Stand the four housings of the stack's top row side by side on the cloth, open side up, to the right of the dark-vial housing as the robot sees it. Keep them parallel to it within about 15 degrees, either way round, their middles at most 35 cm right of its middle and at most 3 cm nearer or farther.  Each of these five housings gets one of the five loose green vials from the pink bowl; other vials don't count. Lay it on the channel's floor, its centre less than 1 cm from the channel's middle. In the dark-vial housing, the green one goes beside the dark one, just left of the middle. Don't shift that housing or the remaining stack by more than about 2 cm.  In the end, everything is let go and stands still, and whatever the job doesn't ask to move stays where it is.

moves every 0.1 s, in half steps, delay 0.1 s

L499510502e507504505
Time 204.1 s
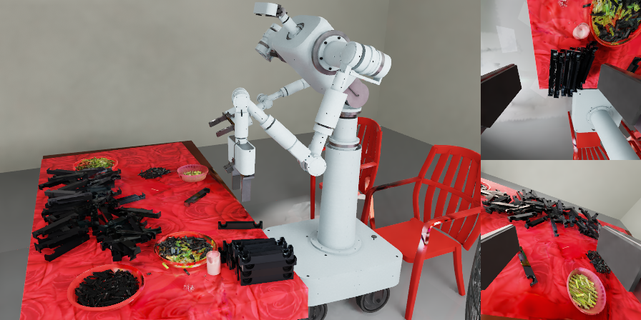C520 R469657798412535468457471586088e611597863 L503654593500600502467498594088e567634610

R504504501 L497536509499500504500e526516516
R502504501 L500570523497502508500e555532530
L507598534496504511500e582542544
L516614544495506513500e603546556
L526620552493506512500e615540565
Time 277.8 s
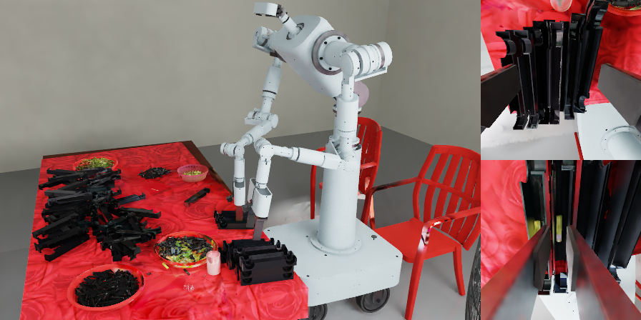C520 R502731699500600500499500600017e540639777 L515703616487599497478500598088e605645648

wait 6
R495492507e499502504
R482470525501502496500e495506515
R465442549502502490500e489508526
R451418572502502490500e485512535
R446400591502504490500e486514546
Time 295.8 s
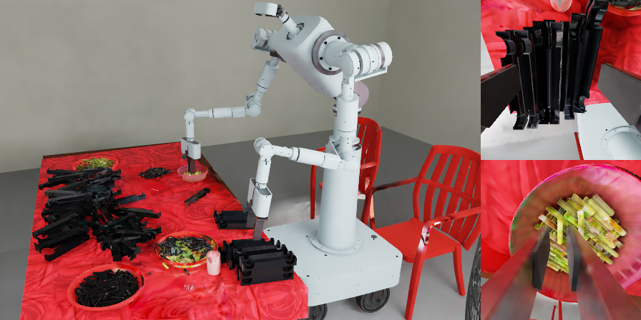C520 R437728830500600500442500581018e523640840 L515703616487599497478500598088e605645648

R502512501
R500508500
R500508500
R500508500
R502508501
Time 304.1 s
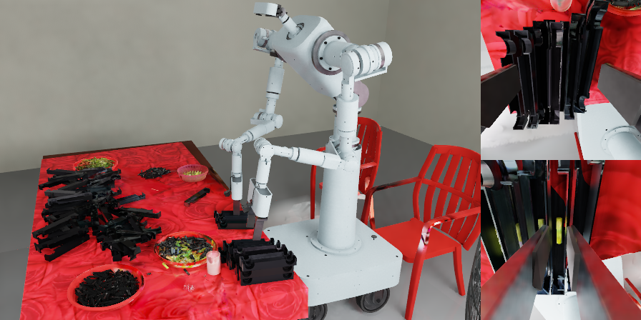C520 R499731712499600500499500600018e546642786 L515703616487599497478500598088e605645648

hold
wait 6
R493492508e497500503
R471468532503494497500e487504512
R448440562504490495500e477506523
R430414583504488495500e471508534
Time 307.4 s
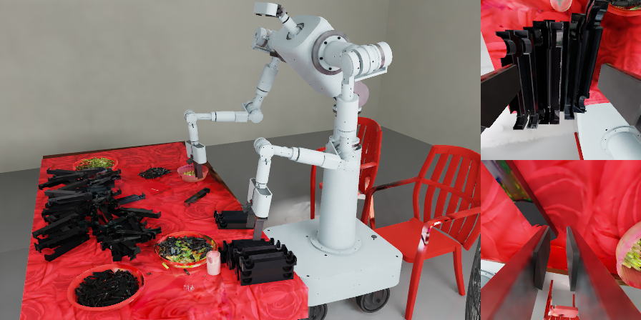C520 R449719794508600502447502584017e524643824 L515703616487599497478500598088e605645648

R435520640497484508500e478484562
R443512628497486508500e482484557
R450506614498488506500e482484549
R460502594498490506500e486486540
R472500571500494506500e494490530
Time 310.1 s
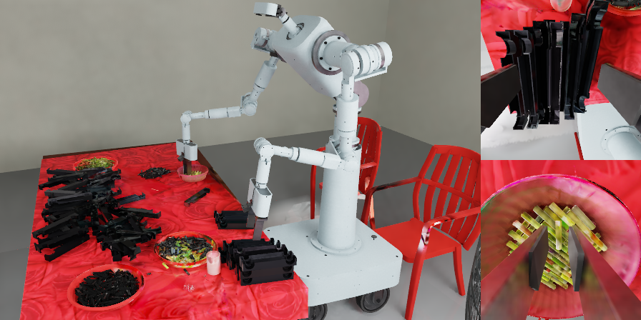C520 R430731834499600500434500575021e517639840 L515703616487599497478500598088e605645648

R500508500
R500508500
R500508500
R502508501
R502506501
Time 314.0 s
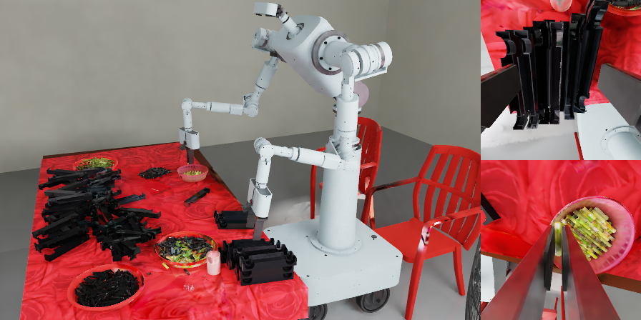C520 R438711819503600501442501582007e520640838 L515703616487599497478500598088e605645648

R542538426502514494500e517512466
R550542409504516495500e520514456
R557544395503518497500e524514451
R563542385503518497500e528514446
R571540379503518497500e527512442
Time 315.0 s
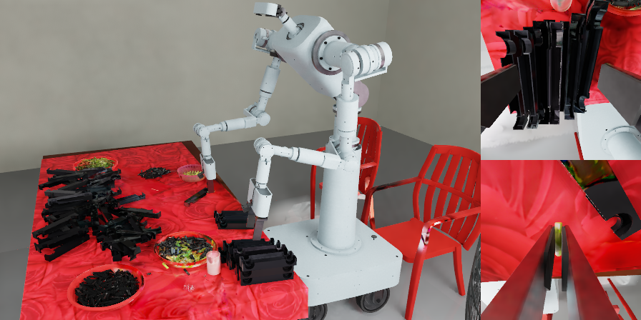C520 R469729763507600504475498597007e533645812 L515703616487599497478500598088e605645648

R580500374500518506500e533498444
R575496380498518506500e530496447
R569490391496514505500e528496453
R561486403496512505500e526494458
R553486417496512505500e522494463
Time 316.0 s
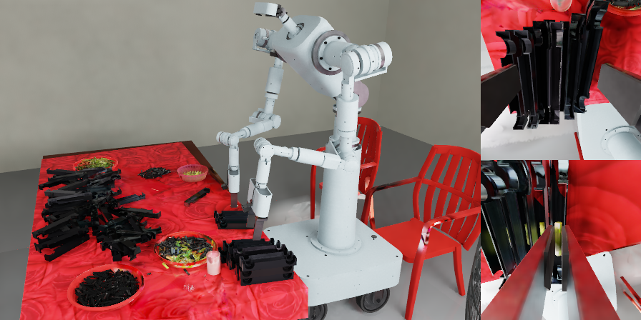C520 R496726719500600499499501600007e544644793 L515703616487599497478500598088e605645648

hold
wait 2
R501510498499504502500
R505518498
R507520498500504500500
R503518499
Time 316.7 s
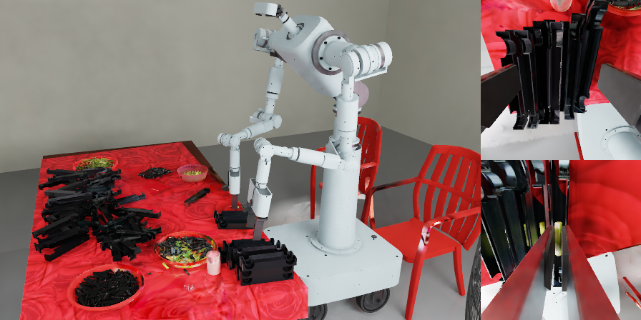C520 R497728719499600499501501600007e545644793 L515703616487599497478500598088e605645648

R501514498
R500508500
R500506500
R500504500500502500514
R500502500500502500510
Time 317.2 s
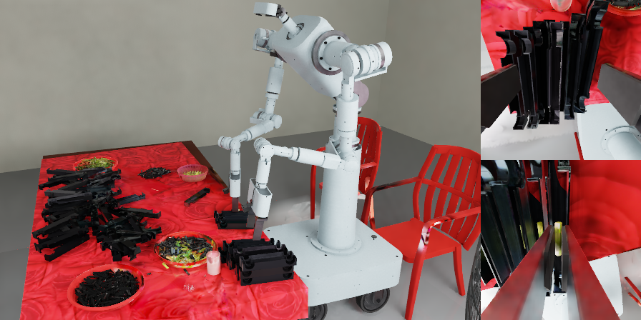C520 R498731719499600499502501600011e546644792 L515703616487599497478500598088e605645648

hold
hold
hold
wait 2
R500490500
R500480500
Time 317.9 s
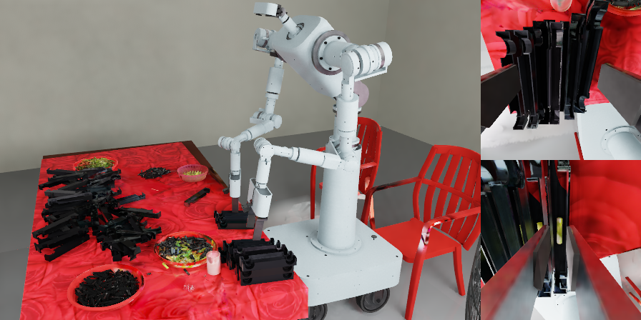C520 R498731719499600499502501600017e546644792 L515703616487599497478500598088e605645648

R500476500500500500540
R500476500500500500540
R498476499500500500540
R500478500500500500535
R500488500500500500520
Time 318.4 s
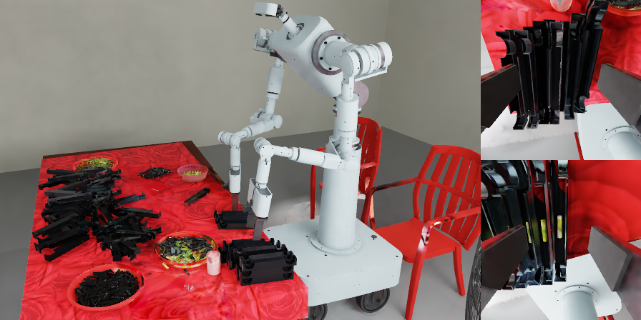C520 R497725719499600500503500600076e546644792 L515703616487599497478500598088e605645648

R500496500500500500505
hold
hold
R490492516e497502514
R469472557e489508543
R448448602501498498500e481512576
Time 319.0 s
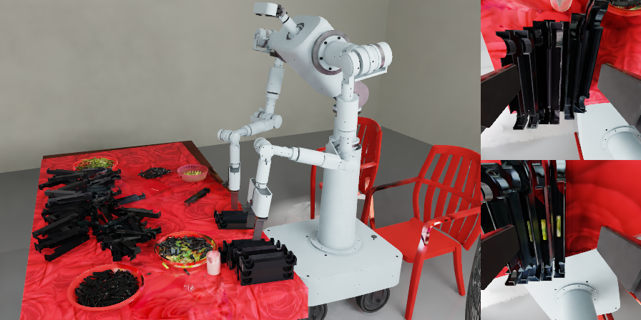C520 R496722721500600499503501600088e545644795 L515703616487599497478500598088e605645648

R443432628500496500500e477512592
R451430618499496502500e481508589
R471452581501496503500e486502561
R488480534e495500526
R497496508
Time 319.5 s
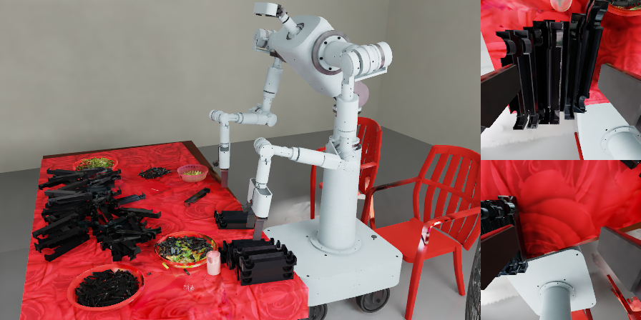C520 R485708747499600500500500600088e541646812 L515703616487599497478500598088e605645648

hold
hold
hold
hold
hold
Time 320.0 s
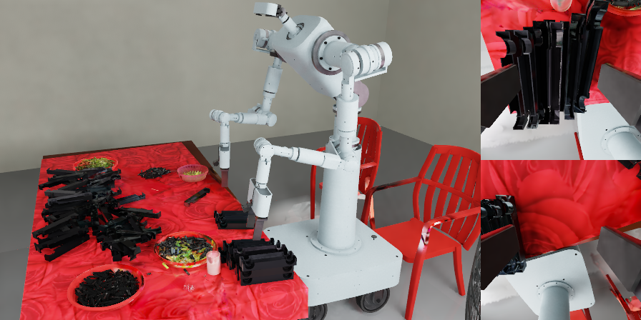C520 R485708747499600500499500600088e541646813 L515703616487599497478500598088e605645648

hold
hold
hold
hold
hold
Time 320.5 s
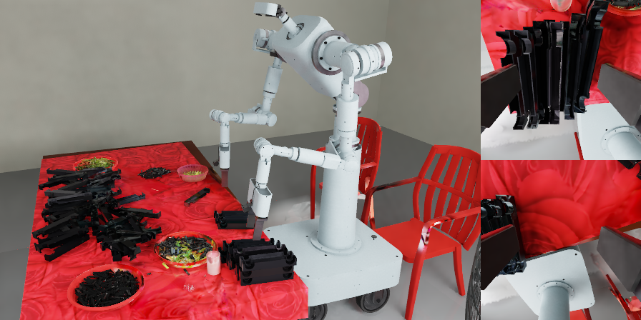C520 R485708747499600500499500600088e541646813 L515703616487599497478500598088e605645648

hold
hold
hold
hold
hold
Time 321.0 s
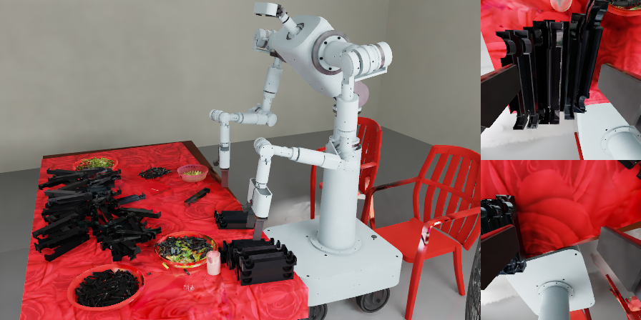C520 R485708747499600500499500600088e541646813 L515703616487599497478500598088e605645648

done
